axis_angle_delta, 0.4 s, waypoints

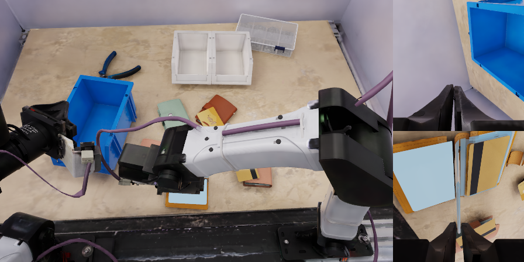R 145 -28 74, 38 -4 -92, 92 -10 38, 6. L 235 234 233, 78 -45 -43, -37 21 -90, 0. Camera -119 -15 702, 53 -2 -85, -4 -100 0

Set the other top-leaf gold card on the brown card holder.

right position: -0.3 0.0 -0.1; rotation: 0.00 0.92 0.38 0.8; gripper: 0.0
left position: 0.0 0.0 0.0
